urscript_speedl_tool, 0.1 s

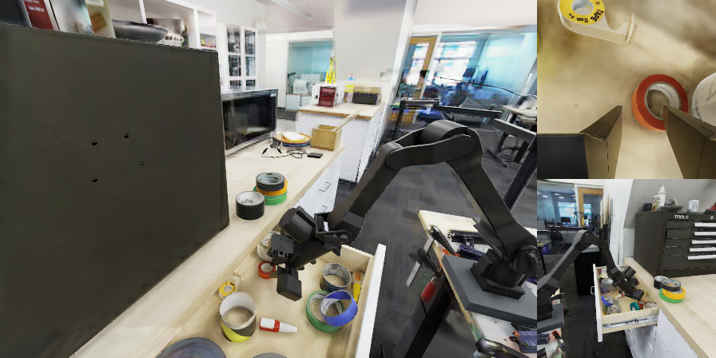R 27 493 438, -59 78 23, 9 -22 97, 30. Camera 383, 1 44 90, 100 -2 0

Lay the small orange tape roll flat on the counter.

speedl(in_tool([-0.002, 0.004, 0.035, 0.00, 0.00, 0.00]), a=5)
rq_move(166)
